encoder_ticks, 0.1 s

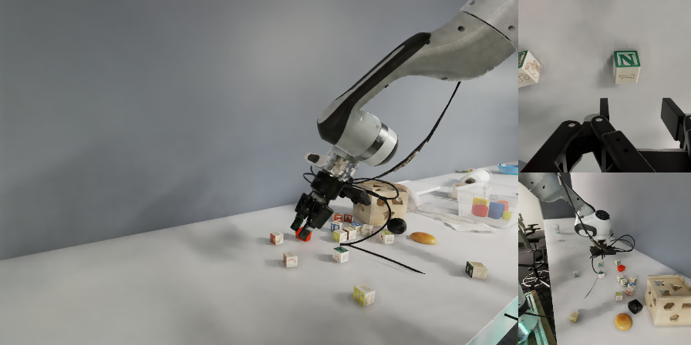R joints 5 -1 -3 -138 50 143 -98, 532 91 94, 23 48 -84, -87 48 3, 53. Camera 142 590 372, 73 -66 -19, -67 -74 1
2103,2039,2019,474,2622,3680,938,53

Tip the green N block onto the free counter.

2100,2050,2005,438,2781,3697,759,54
